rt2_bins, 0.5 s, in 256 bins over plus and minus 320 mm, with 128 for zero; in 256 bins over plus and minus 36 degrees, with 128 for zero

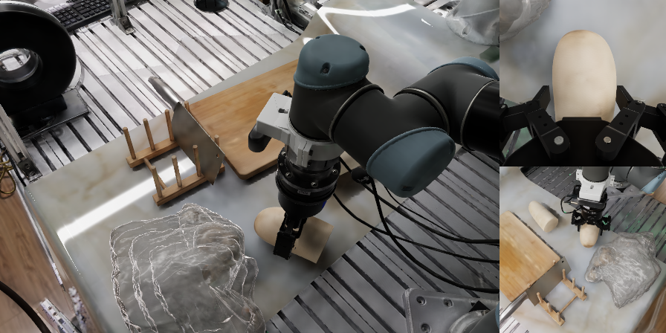R 350 83 31, 0 1 -100, 43 -90 -1, 86. Camera 138 395 709, 44 -41 -80, -65 -76 3

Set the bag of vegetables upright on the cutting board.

0 129 131 156 127 127 123 0
